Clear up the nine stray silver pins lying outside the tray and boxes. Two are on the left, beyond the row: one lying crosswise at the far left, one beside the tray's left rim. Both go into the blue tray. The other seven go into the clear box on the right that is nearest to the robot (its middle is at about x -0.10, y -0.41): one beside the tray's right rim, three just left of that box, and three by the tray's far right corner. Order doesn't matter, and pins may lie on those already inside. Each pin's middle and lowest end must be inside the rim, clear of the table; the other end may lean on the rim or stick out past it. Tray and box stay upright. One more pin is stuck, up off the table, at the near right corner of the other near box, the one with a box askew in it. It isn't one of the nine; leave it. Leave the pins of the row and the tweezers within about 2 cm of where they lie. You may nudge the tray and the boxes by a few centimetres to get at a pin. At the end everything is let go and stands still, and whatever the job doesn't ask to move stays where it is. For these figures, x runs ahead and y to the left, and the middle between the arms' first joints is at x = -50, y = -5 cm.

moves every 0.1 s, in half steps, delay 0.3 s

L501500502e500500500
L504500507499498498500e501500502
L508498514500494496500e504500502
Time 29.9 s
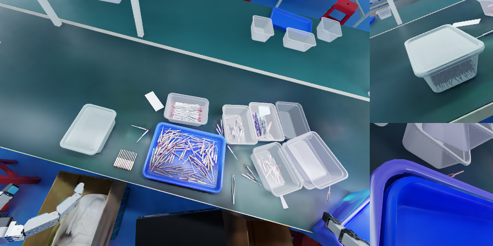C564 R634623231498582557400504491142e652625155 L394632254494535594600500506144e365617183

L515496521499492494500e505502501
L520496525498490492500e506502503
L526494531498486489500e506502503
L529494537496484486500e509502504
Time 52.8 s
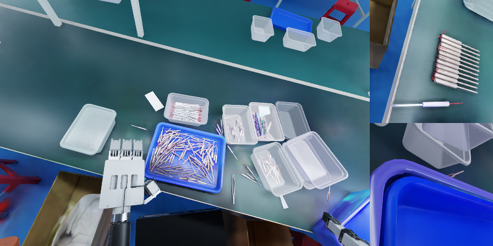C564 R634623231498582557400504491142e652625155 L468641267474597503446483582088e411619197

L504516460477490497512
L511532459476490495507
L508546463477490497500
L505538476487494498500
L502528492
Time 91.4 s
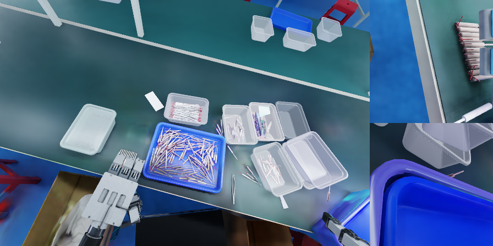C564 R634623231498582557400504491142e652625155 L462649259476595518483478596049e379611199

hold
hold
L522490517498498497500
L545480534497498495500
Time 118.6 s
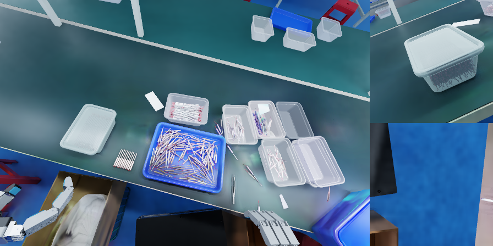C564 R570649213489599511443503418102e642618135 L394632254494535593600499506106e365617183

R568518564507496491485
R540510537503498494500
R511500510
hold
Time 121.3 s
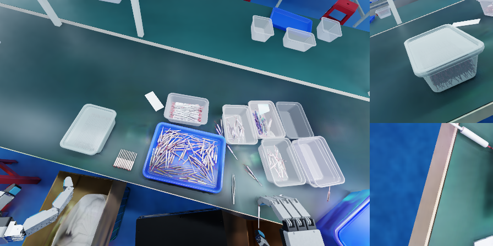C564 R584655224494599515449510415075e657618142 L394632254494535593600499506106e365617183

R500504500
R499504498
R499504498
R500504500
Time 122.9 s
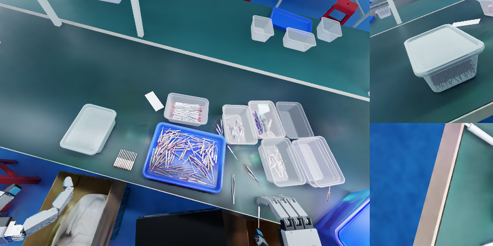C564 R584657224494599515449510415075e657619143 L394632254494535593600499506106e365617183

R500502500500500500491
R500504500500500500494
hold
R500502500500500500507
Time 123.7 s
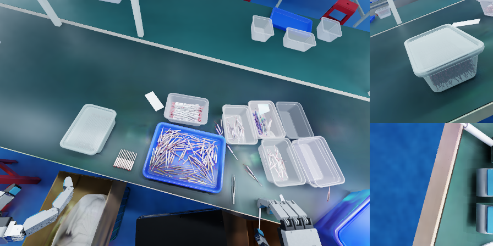C564 R584656224494599515449511415047e657619143 L394632254494535593600499506106e365617183

R472454484
R441434467
R459458478
R488490495
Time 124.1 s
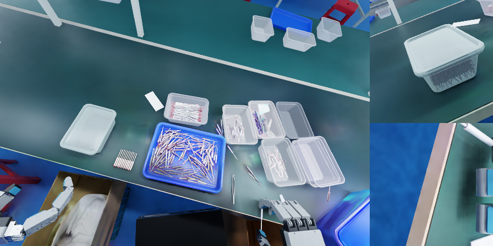C564 R582650223495599516449511415047e655618141 L394632254494535593600499506106e365617183

R500500500
hold
hold
R499496503e498500501
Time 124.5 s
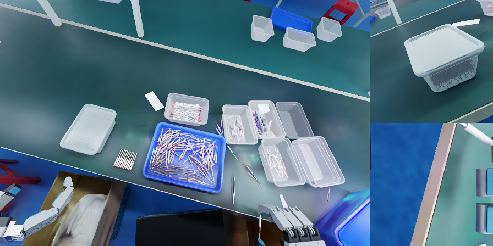C564 R577645220495599515449510415047e650619138 L394632254494535593600499506106e365617183

R494492513503498501500e497502502
R488484526507494500500e494506506
R485474537511492498500e492508510
R479466547514492496500e488512514
R477460555518490494500e482514517
R476454561519488493500e483514519
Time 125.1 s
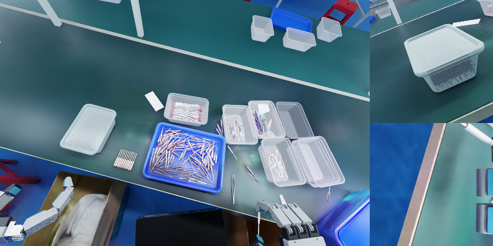C564 R573641226494598521454516413048e649620140 L394632254494535593600499506106e365617183

R478450564521488492500e482516520
R480446568522488489500e479516524
R485446569520488486500e478516525
R489448567520490483500e476516526
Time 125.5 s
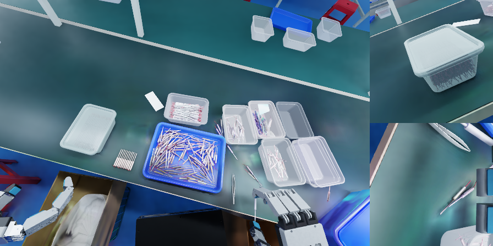C564 R568633237497594533462529412048e646622143 L394632254494535593600499506106e365617183

R493452567520490479500e474516527
R498458567516492476500e473516530
R506464566514494476500e472514531
R513470562512494474500e473514530
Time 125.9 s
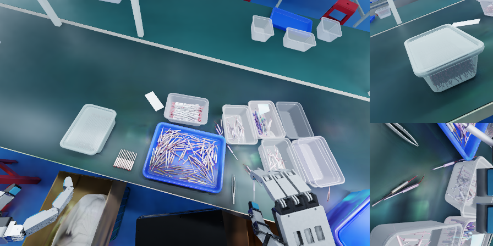C564 R565621253507587548477548415048e640626150 L394632254494535593600499506106e365617183

R522478561510498473500e472512528
R527486558505500474500e471512529
R534494554503500473500e472510528
R538500549499502475500e472508528
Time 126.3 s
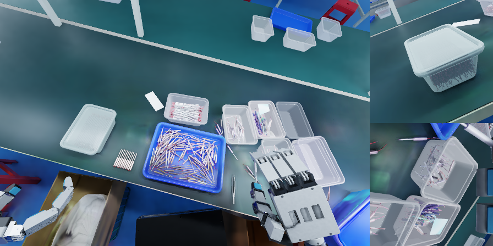C564 R568616266523580555491558419048e635629156 L394632254494535593600499506106e365617183

R545504545496504474500e470506525
R543510537494504478500e472506524
R543514533492506482500e476504521
R541516527493506483500e477504520
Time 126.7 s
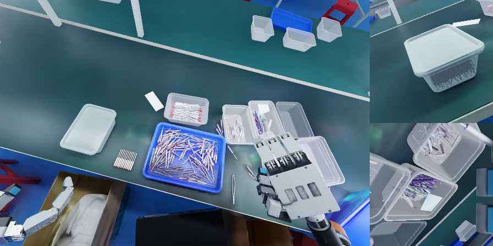C564 R575617275537576554501558418048e630631161 L394632254494535593600499506106e365617183

R540514520492504486500e482502517
R534516515491504489500e484502516
R528512511492504491500e487502513
R518510508494502494500e489500509
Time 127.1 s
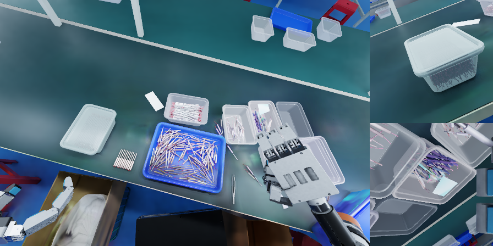C564 R584620281548574547506551414048e625631165 L394632254494535593600499506106e365617183

R512504505e493500504
R505502501e498500501
hold
hold
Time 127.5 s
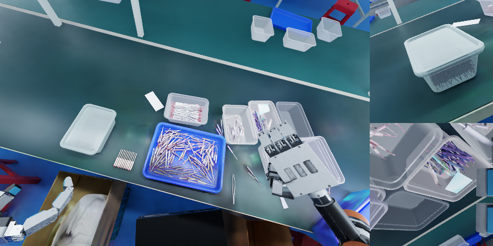C564 R588622283553573544507548412048e623632167 L394632254494535593600499506106e365617183

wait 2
R513514499495504499500e488500500
R544546495478508499500e484500500
R577580485463514501500e483500503
R593596473458518504500e483502503
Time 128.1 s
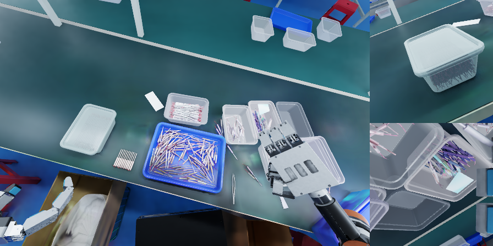C564 R591626282554575539505543410048e621632167 L394632254494535593600499506106e365617183

R583590463459518506500e484500500
R553560468471514506500e489500502
R521522488489506502500e496500500
R503502498
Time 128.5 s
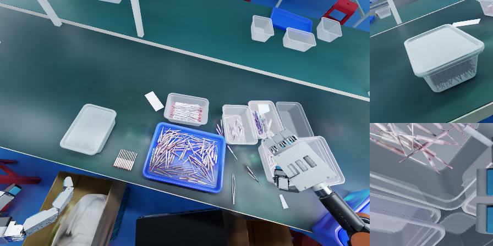C564 R608644276554583509493516401048e619632167 L394632254494535593600499506106e365617183

hold
hold
hold
R500500500500500500521
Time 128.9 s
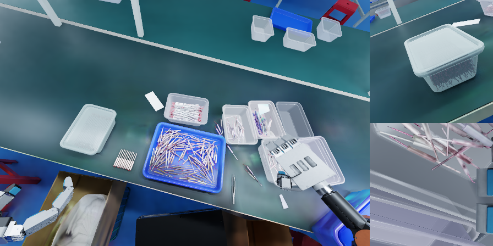C564 R610646275554584506491513401052e618632167 L394632254494535593600499506106e365617183

R500500500500500500521
R500500500500500500507e523502500
Re523502500
hold
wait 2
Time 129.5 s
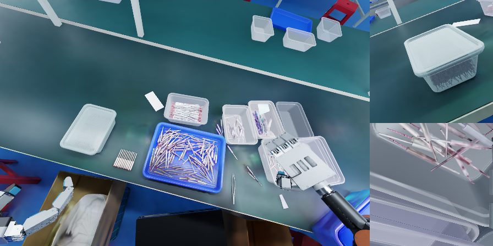C564 R610646275555583507492513401062e620632167 L394632254494535593600499506106e365617183

hold
hold
hold
hold
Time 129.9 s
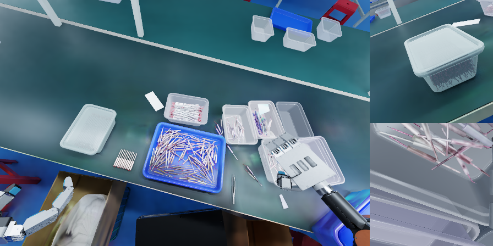C564 R610646275554584506492513401062e620632167 L394632254494535593600499506106e365617183

R489486509506498499500e502500499
R458452527523490496500e504500500
R425418538539482495500e508498498
R407404532545480497500e510498497
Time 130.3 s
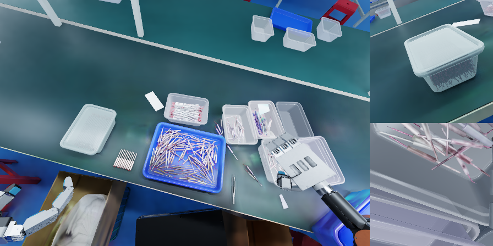C564 R607642277555583512493518402062e621632167 L394632254494535593600499506106e365617183

R415412518538484498500e509498499
R442442504523490500500e505498501
R477478500507496500500e502500499
R496498500
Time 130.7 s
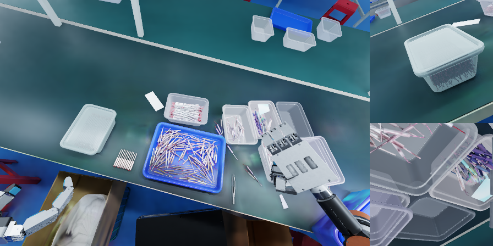C564 R592625283554574540505544410062e622632167 L394632254494535593600499506106e365617183

hold
hold
hold
R494498497502500503500e504500495
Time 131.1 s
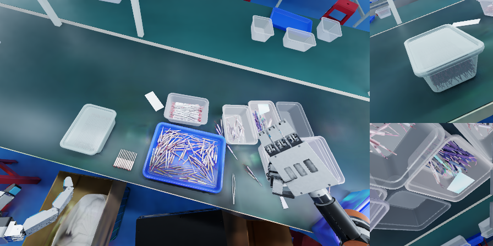C564 R589623283553573543506547412062e623632167 L394632254494535593600499506106e365617183

R479492489503496510500e506498487
R461486477503492517500e506498478
R446480464502490527500e508496470
R440478454500490535500e512494461
R443482448497494541500e514490452
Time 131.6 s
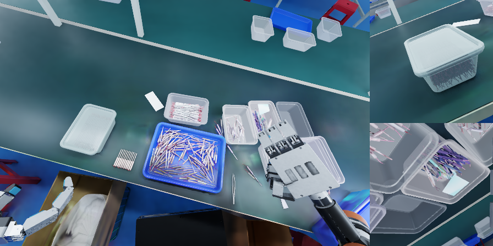C564 R584620280546576546505549413062e624631164 L394632254494535593600499506106e365617183

R450490443490496546500e513488448
R458502441482500548500e513486448
R469516444475504548500e512482446
R479532445470508543500e515480447
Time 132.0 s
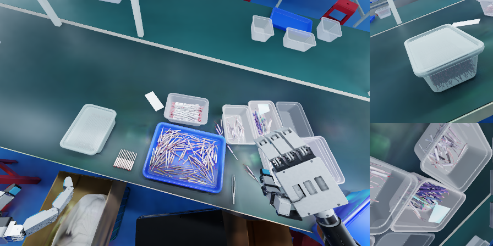C564 R571616268514589544492545411062e626629154 L394632254494535593600499506106e365617183

R481552441462510541500e517480450
R486564441459510533500e513480455
R490566443460510526500e509480460
R492562447465508519500e507484468
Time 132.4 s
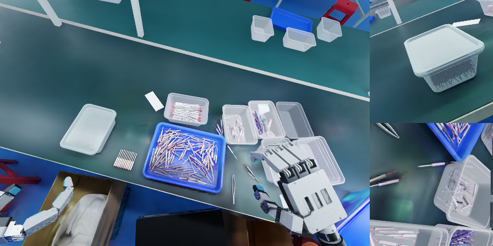C564 R567624256486597521475517405063e628625144 L394632254494535593600499506106e365617183

R491548457471506515500e506486475
R494530474483504507500e504492486
R498510489495502503500e501496495
hold
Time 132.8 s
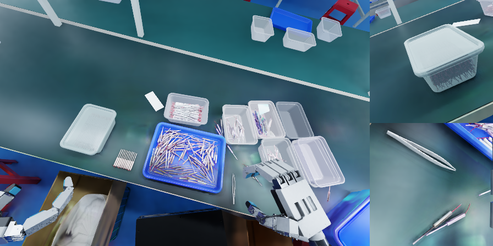C564 R566635247474597500469492405063e630622138 L394632254494535593600499506106e365617183

hold
hold
hold
R502524485500500500540
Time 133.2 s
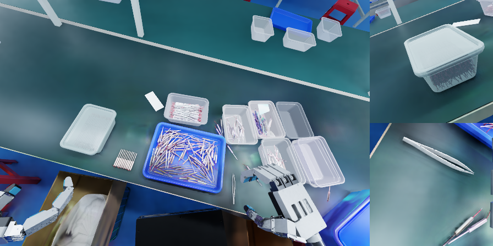C564 R565636246473596498468489406063e633621137 L394632254494535593600499506106e365617183

R508548470500500500540
R510562471500498496533
R507564477500498496516
R507546484501500497507
R508528490
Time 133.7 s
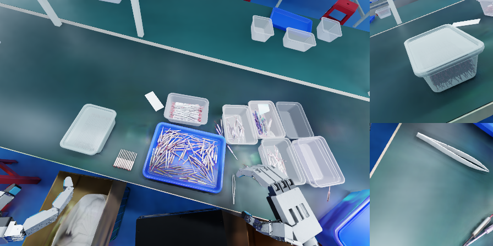C564 R566644241472596498468488406108e639621137 L394632254494535593600499506106e365617183

R508516490
R509510488
R510508485
R510508485
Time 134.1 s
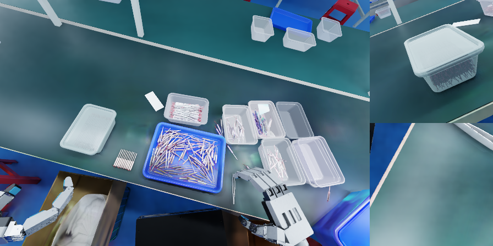C564 R568651239473596498468489406114e646621139 L394632254494535593600499506106e365617183

R509508483
R509510481
R497510476500516496500
R486508473499530491500
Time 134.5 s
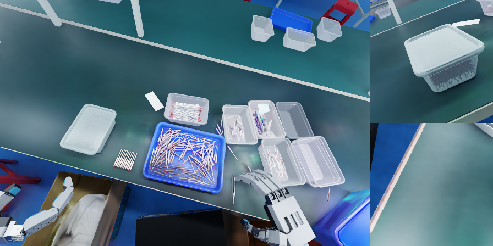C564 R570653236473596498468489406117e647619137 L394632254494535593600499506106e365617183

R477508469499532491500
R477512469502532487500
R480514477505526488500
R482512485504518491500
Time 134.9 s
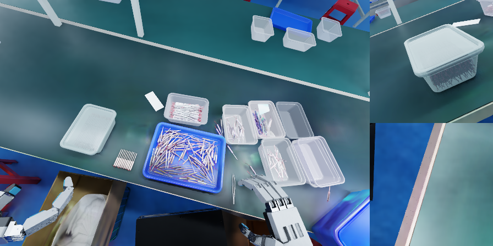C564 R568655230481598504448493415119e636617131 L394632254494535593600499506106e365617183

R486512488503516489500e460506515
R487512487503516489500e461510521
R488510491502512492500
R492508495501508495500
